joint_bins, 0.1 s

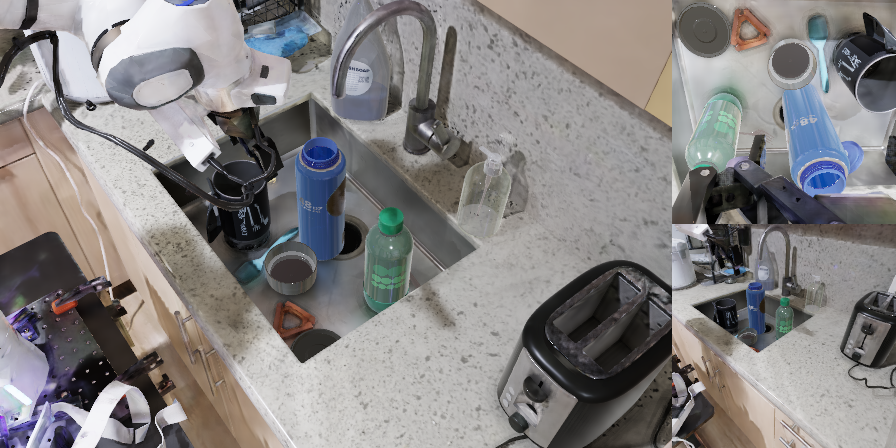R joints -1 -20 -11 -140 2 130 -12, 474 -83 216, 19 6 -98, 2 100 6, 88. Camera 112 -736 969, 39 49 -78, 78 -62 0

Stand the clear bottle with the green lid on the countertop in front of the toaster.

126 133 128 129 127 135 131 255
